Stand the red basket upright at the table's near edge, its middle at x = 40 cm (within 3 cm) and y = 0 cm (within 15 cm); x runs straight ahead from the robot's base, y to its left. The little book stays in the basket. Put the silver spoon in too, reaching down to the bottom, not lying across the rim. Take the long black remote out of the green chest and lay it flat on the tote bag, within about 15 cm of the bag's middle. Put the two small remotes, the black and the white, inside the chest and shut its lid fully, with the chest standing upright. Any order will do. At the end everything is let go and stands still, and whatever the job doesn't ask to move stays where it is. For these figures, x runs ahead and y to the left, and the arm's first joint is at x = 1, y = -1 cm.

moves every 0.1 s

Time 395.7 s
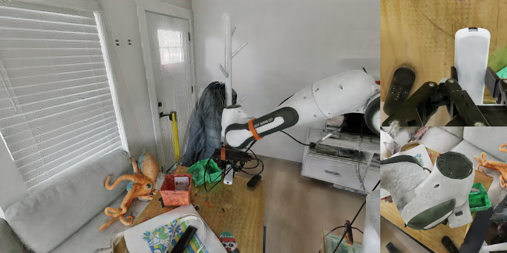C521 R537637436497600501404497527039e618535354

R464475552500463497490
R456494563500462496490
R450506569500461495490
R454510562499467495490
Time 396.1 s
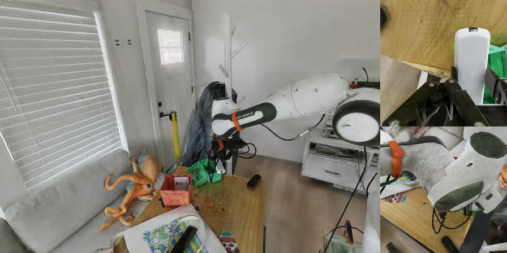C521 R526634452497600502401497488039e606541361

R460509552499473496490
R472503534499483496490
R483496520499490497490
R491490509499496498490
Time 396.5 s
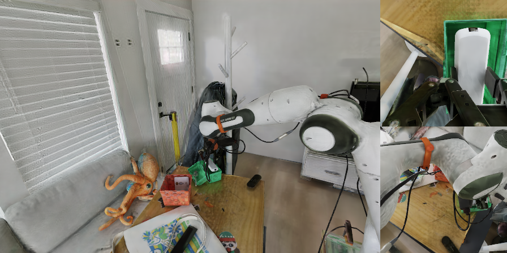C521 R518639462499600501404499470039e595549370

R496488503
R498488501
R500489500
R500492501
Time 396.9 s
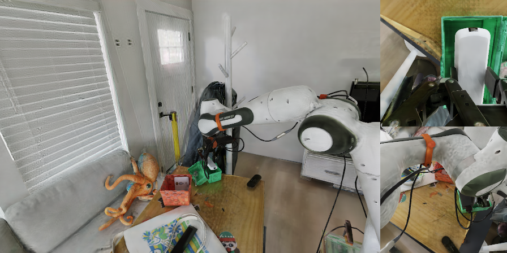C521 R518637462499600501405499470039e595549370

R500496501
hold
hold
R501502501
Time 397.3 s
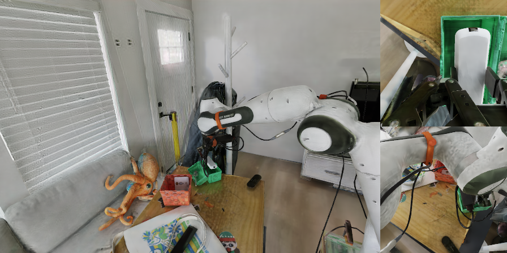C521 R517636462499600500405499470039e595550371

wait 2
R502499501
R502498500
R502499500
hold
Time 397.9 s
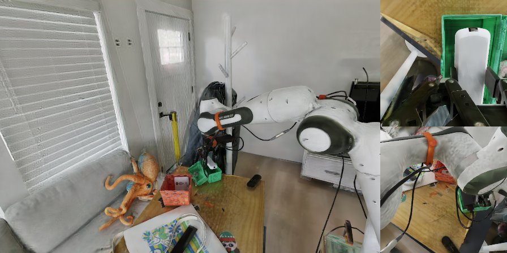C521 R518636462500600500405500469039e594550371

hold
hold
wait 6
R499501498
R499502498500499500490
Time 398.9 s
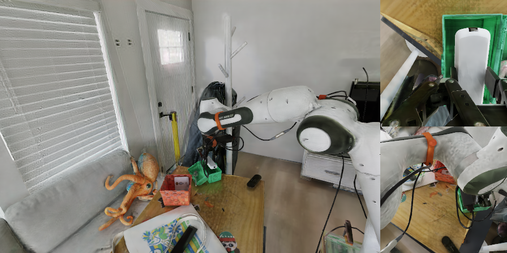C521 R518636463500600500405500470039e594550371

R498504498
R497506498
R498509498
R499511499
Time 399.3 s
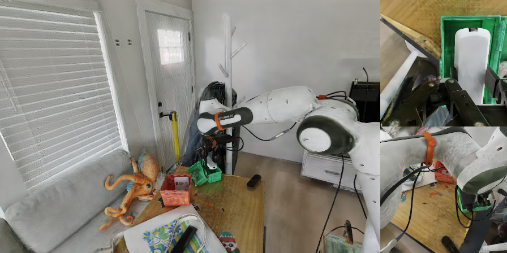C521 R517637462500600500405500469039e594550371

R499512500
R498513501
R497514502
R497513502
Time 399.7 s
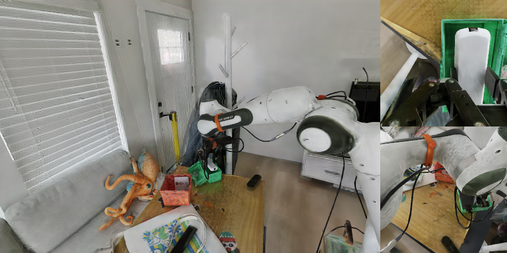C521 R518639461500600499405500469039e594550371

R497514503
R497515503
R497514503
R496514503
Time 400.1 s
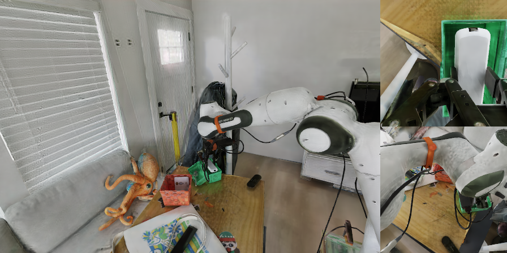C521 R518641461501600499405500469039e594550371

R496515503
R496513503
R496514503
R496515503
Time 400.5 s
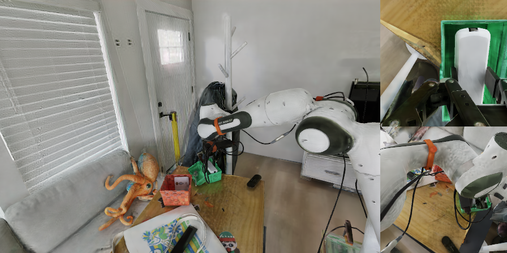C521 R518643461501600500405501469039e594551371

R496514503
R497513503
R497512502
R497510502
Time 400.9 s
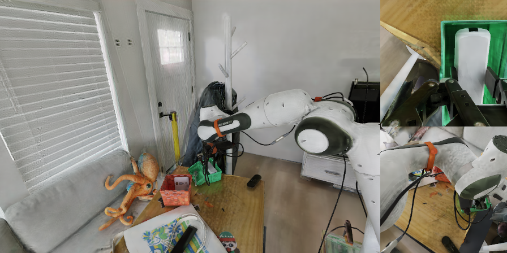C521 R518645461501600500405501469039e593551371

R497509502
R497508502500499501514
R496507502
R496507502
